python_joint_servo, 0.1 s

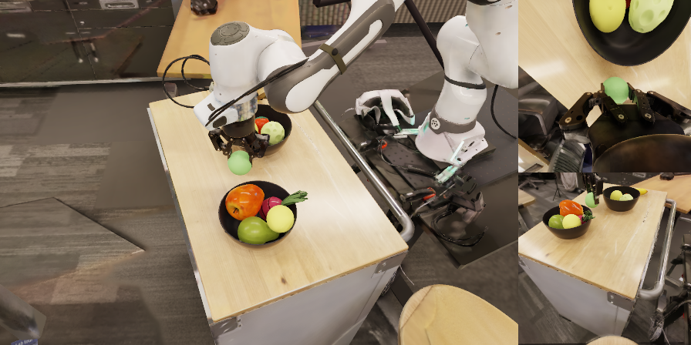R joints 10 25 -14 -100 5 123 -61, 649 -27 58, -2 -2 -100, -82 57 0, 49. Camera 843 557 728, -25 -60 -76, -92 38 0
arm.servo_j([0.177, 0.434, -0.242, -1.740, 0.085, 2.141, -1.062])
arm.gripper.move(0.049)

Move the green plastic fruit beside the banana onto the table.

arm.servo_j([0.161, 0.498, -0.229, -1.713, 0.128, 2.191, -1.078])
arm.gripper.move(0.010)
